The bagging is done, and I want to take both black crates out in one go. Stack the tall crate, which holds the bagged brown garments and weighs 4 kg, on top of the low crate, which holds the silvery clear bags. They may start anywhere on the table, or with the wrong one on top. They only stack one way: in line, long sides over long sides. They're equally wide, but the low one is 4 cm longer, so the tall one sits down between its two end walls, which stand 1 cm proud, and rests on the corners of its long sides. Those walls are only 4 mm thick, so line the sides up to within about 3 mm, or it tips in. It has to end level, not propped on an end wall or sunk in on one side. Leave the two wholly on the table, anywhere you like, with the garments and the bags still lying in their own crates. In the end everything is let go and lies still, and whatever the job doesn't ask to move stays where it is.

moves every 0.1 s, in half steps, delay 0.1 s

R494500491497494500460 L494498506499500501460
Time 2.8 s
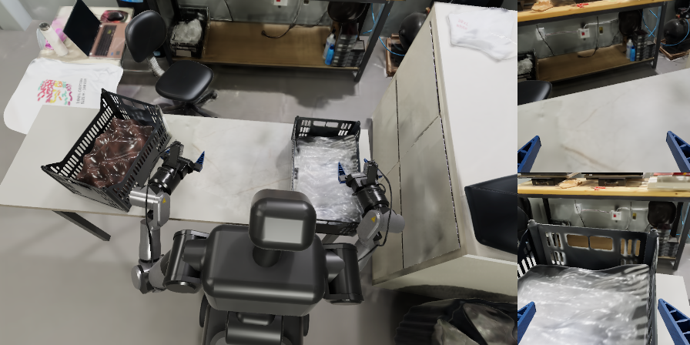C562 R596755398484527595599501517101e581779292 L438756411532528591594501467101e414770294

R489500486496488499460 L487496510496500501460
R482502470492478497460e566478461 L476492518491500503460
R474504459489470497471e584466449 L466488525489502506460
R474510450485468493484 L460486531487502507472
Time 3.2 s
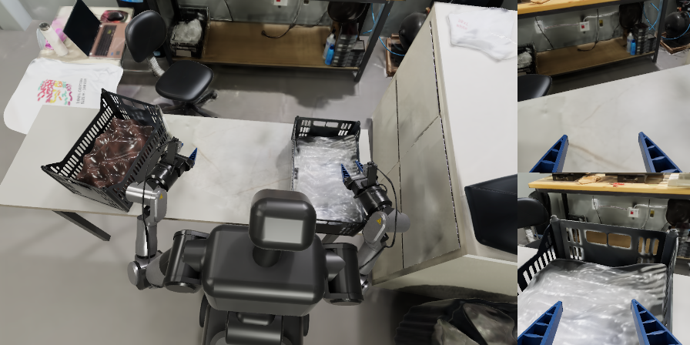C562 R592754394472530591596501529051e588776289 L435755413532533589594501466049e410767298

R471508450485466493494 L459484532486502505488
R471504450487466493500e568454467 L459484532486502505500
R472502452489468491500e570448463 L457484533486502505500
R471510447486468489500 L459486535484504507500
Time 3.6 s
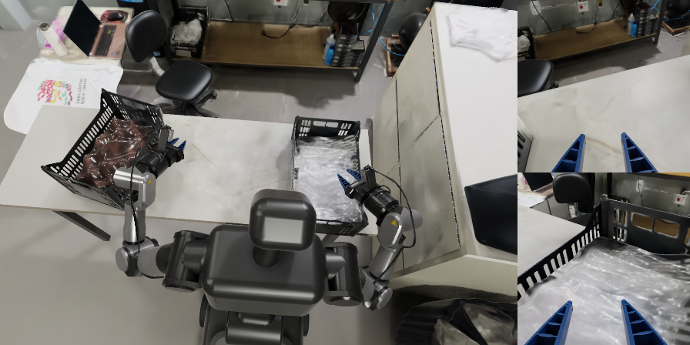C562 R584754382450540577584500555040e603767282 L425753420532544584593501464029e401756309

R468508447487466490500 L460486533484504507500
R468504447489466491500e551448484 L457484533484504507500e466424542
R470502449490466490500e554440481 L457486533482504507500e467416541
R468508447487466487500 L454486536483502508500
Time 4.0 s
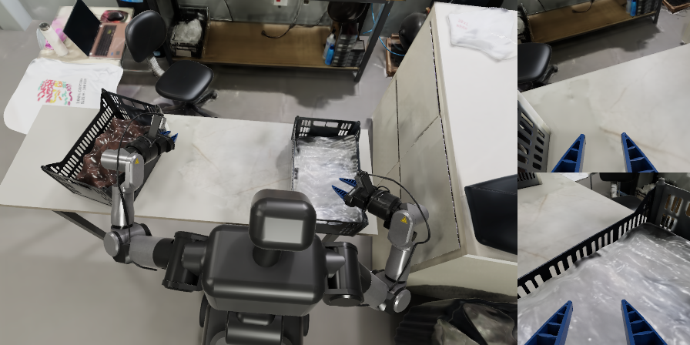C562 R577754372437548561570500572040e612759279 L418751426532554578592500462029e396745317

R467508446487466487500 L457486536484500507500
R465504447492466486500e538446496 L457484533486500505500
R464502449493466487500e538438493 L457484533486500505500e499422545
R465508444492466486500 L457484536486498505500e505422545
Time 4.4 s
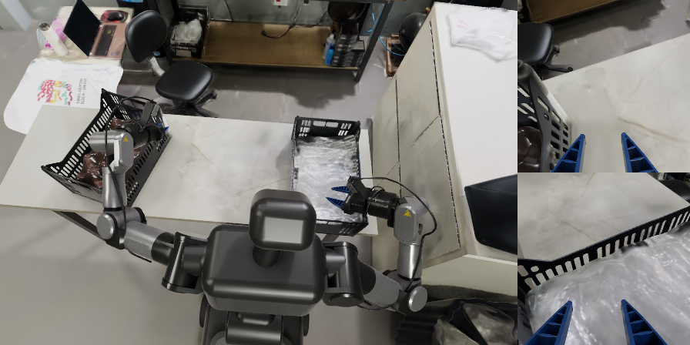C562 R570755361429557541550500587040e620750279 L409749433530565570592500461029e395732327

R465508444493464484500 L453484535487496507500
R479504467497478491500e523454497 L476488521494498503500
R481502474499482493500e523448492 L480486520496498501500
R481508466496480490500 L474492519493496501500e517460528
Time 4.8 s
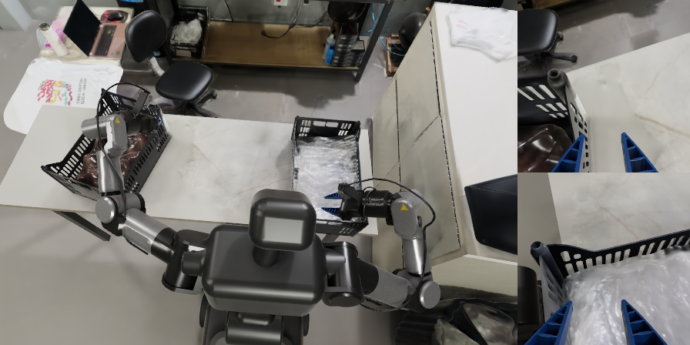C562 R564756353427564524531499595040e625741280 L401747438527570566593501462029e397720335

R478506466496478490500 L476488521494496500500e519456529
R487504481497488494500e514456497 L483492511
R490502484499490496500e516450490 L487492510499496501500
R492506480497490494500 L487496510
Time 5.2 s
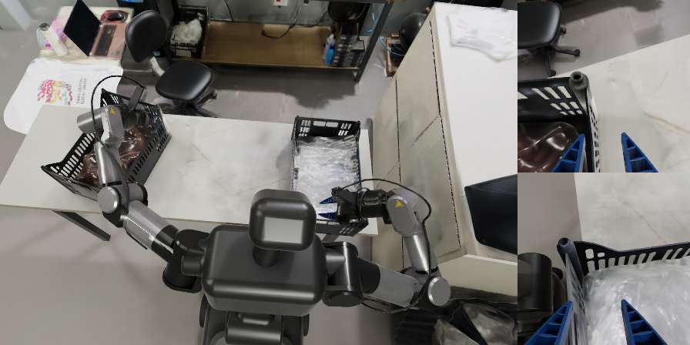C562 R560756347428568515520500598040e628733280 L397745441525573564593500464029e400714340

R490504481500490494500 L490496510499498501500
R490502487501490496500e509460497 L491496508497496500500
R492502489500492497500e510450496 L493496507
R496506487497494494500 L493496507
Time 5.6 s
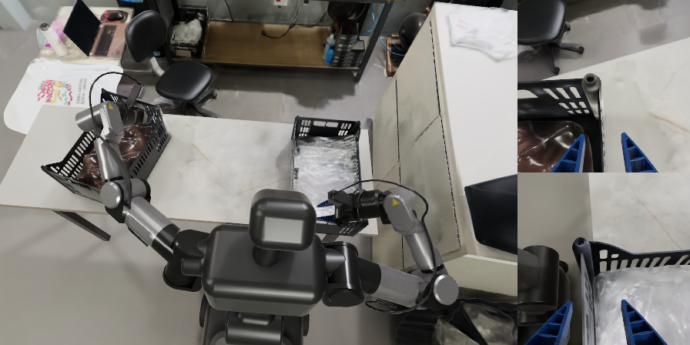C562 R558757344429570510513499599040e629726279 L394745443523573564594500466029e403711343

R494504489499494496500 L493498507499498501500e511476509
R493502490500492497500 L493496507e513474510
R494500491e503462497 L490498504
R497500497e503466494 L496498501
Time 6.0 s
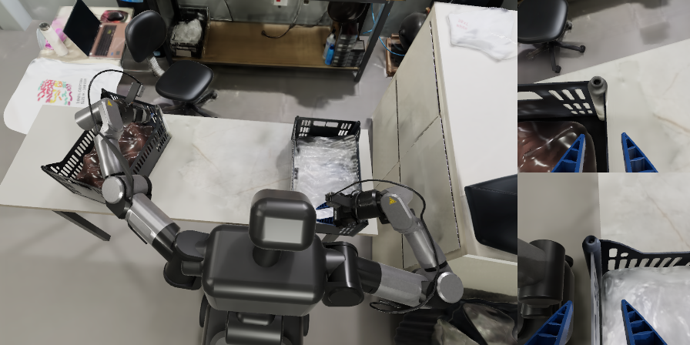C562 R557757342430572507509499600040e630722279 L393744444522574563594500467029e405708345

R503504497
hold
hold
hold
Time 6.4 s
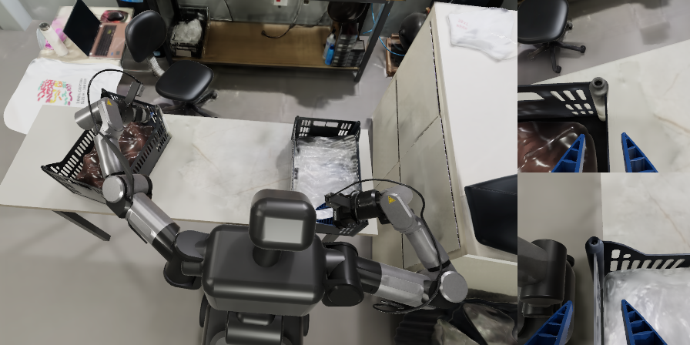C562 R557757342431572506508500600040e630718279 L393744444522574564594500467029e405707345

Le499480496
Le497464491
L492502497e502458493
L490500498e507456496
L482484504504494501500e507452496
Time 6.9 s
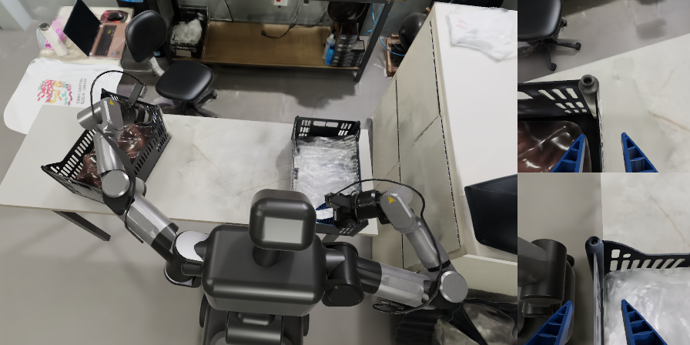C562 R557757342431572506508500600040e630718279 L396747444524576561594499465029e405704344

L474468508508492500500e509442492
L472468508508492500500e509448492
L467468507508490500500e506456492
L459466507510488499500e502464490
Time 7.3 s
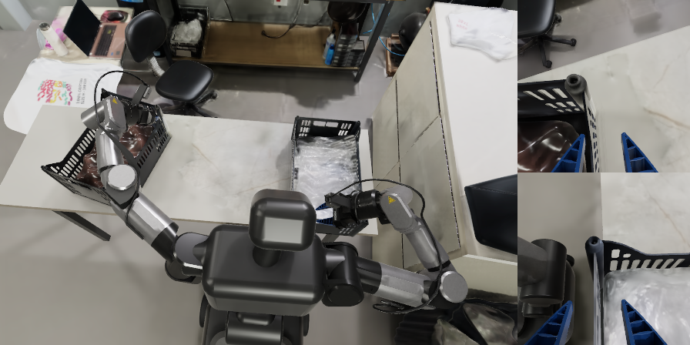C562 R557757342431572506508500600040e630718279 L398749443525577559593499463029e406700344

L459464507511488500500
L459466507511488500500
L469468508510490499500
L472470508510492499500
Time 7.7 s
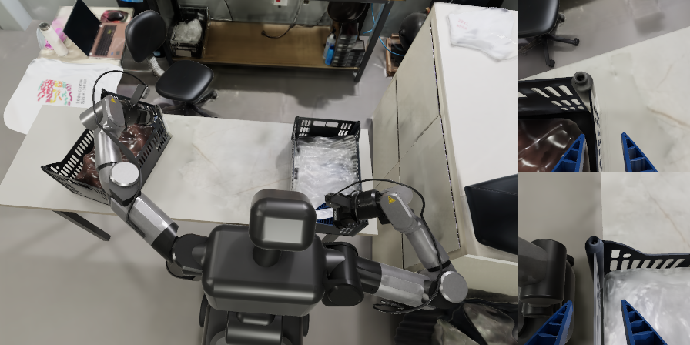C562 R557757342431572506508500600040e630718279 L396748443523577559593499464029e406697344

L473470510510492499500
L473470510510492496500
L474470508510492496500
L479482504506492500500e496486490
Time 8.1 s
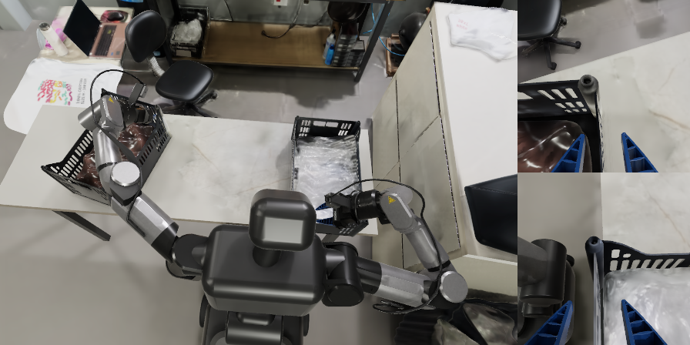C562 R557757342431572506508500600040e630718279 L395746444523576561594499465029e406697344

L491488503
L493494501
L496496501
hold
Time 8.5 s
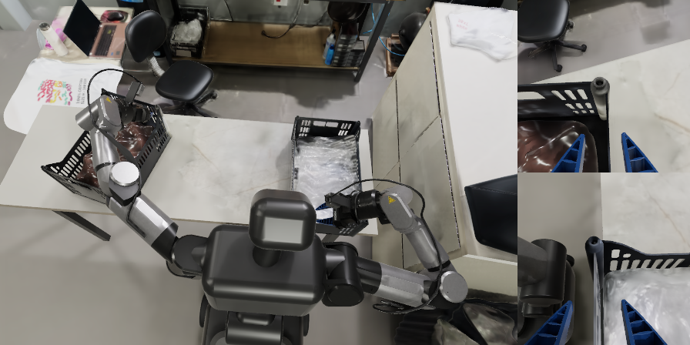C562 R557757342431572506508500600040e630718279 L393744444521575563595501468029e406696343

hold
L497498500
hold
hold
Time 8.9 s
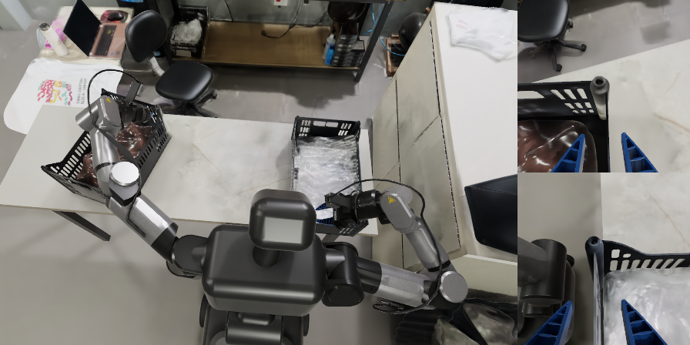C562 R557757342431572506508500600040e630718279 L393744444521575563595500468029e406696343

hold
hold
R500504500 L501506499
R501508499 L501514499
R503520497 L504536496
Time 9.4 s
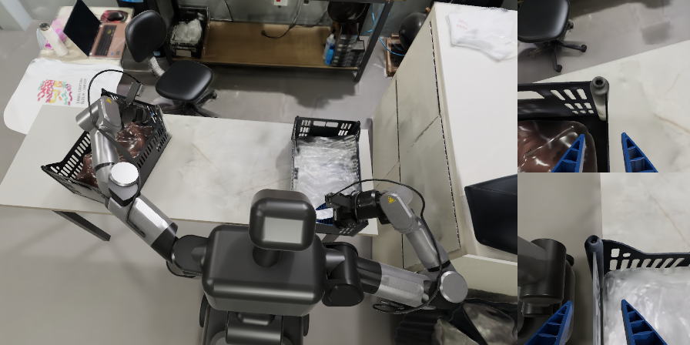C562 R558758342431572506508500600040e630718279 L393745444521574564595500468029e405696342

R503528494e500488489 L504554493
R501532496e500484489 L504566490
R503534494 L502568493
R501532496 L500570494
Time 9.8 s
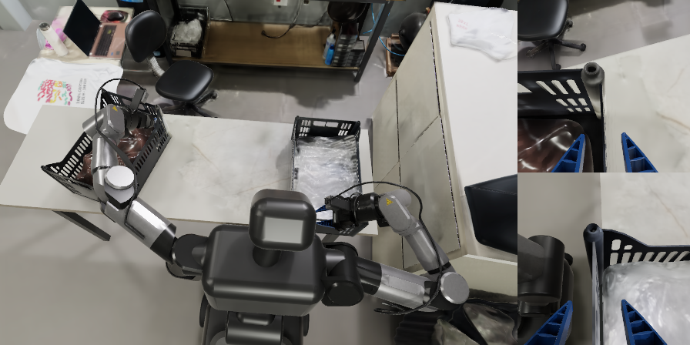C562 R558763342431572506508499600040e630717277 L394754444521574564595501468029e402697340

R499532496 L499570496
R499530499 L500568497
R497530497 L503566497
R499524499 L503552497
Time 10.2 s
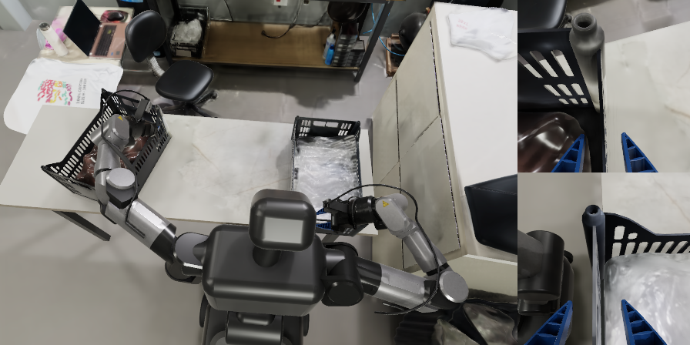C562 R558770341431572506508499600040e630718276 L394769443521574564595501468029e401702340

R499516499e501492501 L503540497
R500508500499500501460e501490501 L503520500500502500472
R501504499497500500460 L501508499500502500472
R500502500500500500474 L500500500500500500485
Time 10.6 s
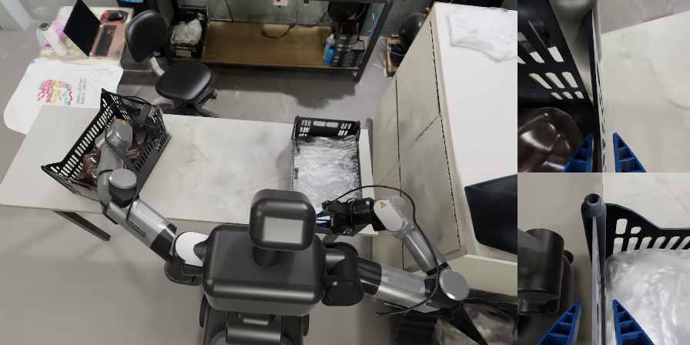C562 R558772341431572506508500600016e630717276 L394774443521574563595501467010e401705340

R500500500500500500494 L504502499
L504502499
L504502499
L504502499
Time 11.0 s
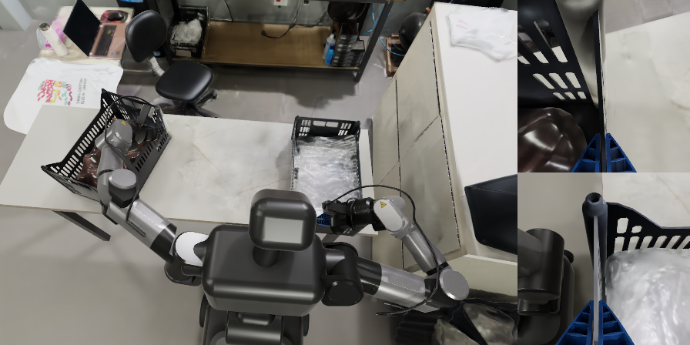C562 R558772341431572506508500600004e630717277 L394774443521574564595501468004e401705340

R500496503 L507498499
R498492507 L510494499500502497497
R497492514500504500496 L517490500
R495492521 L524486502499504496497
R493494530500506500496 L534484503499506496497
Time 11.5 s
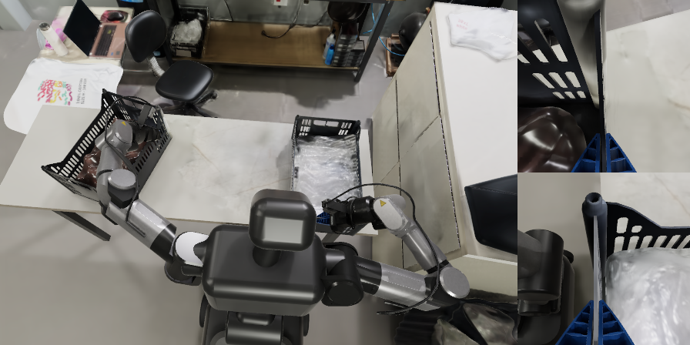C562 R558771343431572506510501600004e631715279 L395774442522575562594500467004e401704340

R491496537500508500497 L542482506501506496497
R490496541501510501496 L552480508503506494497
R488496542501510501496 L556480509503506494497
R485496542500510500496 L556480512503508494497
